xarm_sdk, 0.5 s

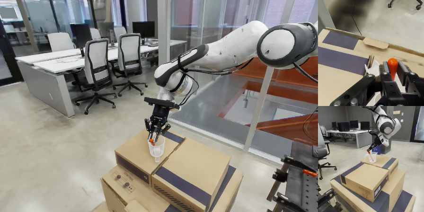R 693 92 123, -18 71 -68, 97 26 2, 16. Camera 291 544 613, 55 -69 -47, -79 -62 -2
arm.set_servo_cartesian([693.1, 92.2, 123.2, 178.7, -46.9, 106.0])
arm.set_gripper_position(160)

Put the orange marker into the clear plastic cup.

arm.set_servo_cartesian([692.9, 82.5, 118.9, 180.4, -45.5, 105.0])
arm.set_gripper_position(4)
